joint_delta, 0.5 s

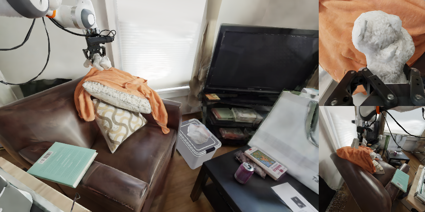R joints 21 45 4 -63 0 118 -47, 735 329 522, 14 10 -98, -93 35 -10, 65. Camera 36 -416 752, 80 30 -52, 38 -92 5

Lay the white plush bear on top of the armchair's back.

R503392541320486550374460
